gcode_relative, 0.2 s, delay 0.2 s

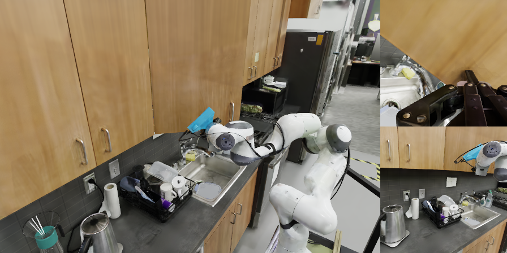R 514 -123 543, 67 -70 -24, -44 -63 64, 0. Camera -61 814 1038, 54 -73 -42, -81 -59 0

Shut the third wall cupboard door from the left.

G91 G1 X33.6 Y-19.3 Z0.0 A0.9 B1.4 C1.2 S0.0
